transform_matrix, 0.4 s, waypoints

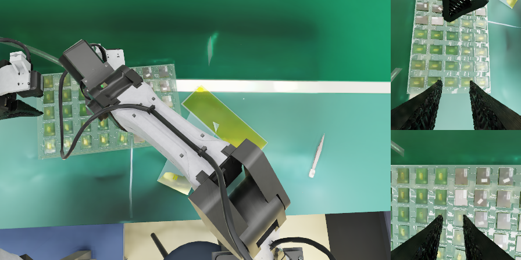R 388 96 48, 37 14 -92, 13 -99 -10, 32. L 360 244 80, -3 -57 -82, -99 -9 10, 42. Camera 131 -2 712, 26 -13 -96, -4 -99 12
right matrix: 0.921 0.128 0.367 0.388 0.082 -0.987 0.139 0.096 0.380 -0.097 -0.920 0.048; gripper: 0.032
left matrix: 0.130 -0.991 -0.026 0.360 -0.814 -0.092 -0.574 0.244 0.566 0.096 -0.819 0.080; gripper: 0.042

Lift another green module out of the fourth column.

right matrix: 0.935 0.111 0.336 0.381 0.101 -0.994 0.047 0.086 0.339 -0.010 -0.941 0.025; gripper: 0.031
left matrix: 0.125 -0.992 -0.015 0.358 -0.813 -0.094 -0.575 0.244 0.569 0.083 -0.818 0.087; gripper: 0.044
